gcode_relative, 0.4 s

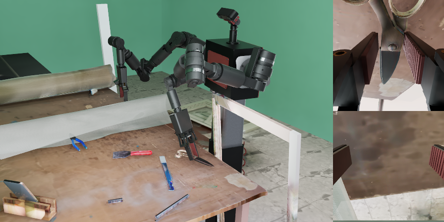R 428 -439 108, -4 -1 -100, 2 -100 1, 86. L 286 316 52, -22 36 -91, -85 -52 0, 31. Camera 940 1736 842, -32 -88 -34, -94 34 0

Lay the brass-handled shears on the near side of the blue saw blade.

T2 G91 G1 X-1.9 Y-1.5 Z-11.1 A0.1 B0.0 C0.0 S0.0
